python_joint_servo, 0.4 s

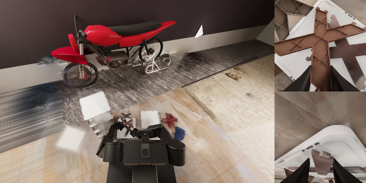R joints -40 -1 113 -59 112 32 -24, 337 90 30, 34 27 -90, -75 66 -8, 41. L joints 10 -23 -16 68 9 -39 -35, 405 217 83, 37 -36 -86, -74 -67 -4, 33. Camera -123 65 1420, 64 -2 -77, -1 -100 2
right.servo_j([-0.695, -0.016, 1.972, -1.037, 1.957, 0.559, -0.418])
right.gripper.move(0.041)
left.servo_j([0.173, -0.403, -0.287, 1.188, 0.155, -0.680, -0.616])
left.gripper.move(0.033)

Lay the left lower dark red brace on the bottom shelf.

right.servo_j([-0.692, -0.014, 1.978, -1.026, 1.957, 0.560, -0.424])
right.gripper.move(0.042)
left.servo_j([0.236, -0.345, -0.343, 1.049, 0.099, -0.650, -0.764])
left.gripper.move(0.000)
